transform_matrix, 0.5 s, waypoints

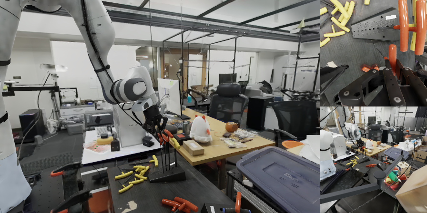R 569 20 274, 27 -6 -96, 88 -39 27, 13. Camera 162 -579 570, 56 81 -20, 82 -57 -2
matrix: 0.387 0.881 0.272 0.569 0.921 -0.386 -0.061 0.020 0.051 0.274 -0.960 0.274; gripper: 0.013

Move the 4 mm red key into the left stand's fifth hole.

matrix: 0.401 0.875 0.271 0.590 0.915 -0.399 -0.063 0.062 0.053 0.273 -0.961 0.261; gripper: 0.000
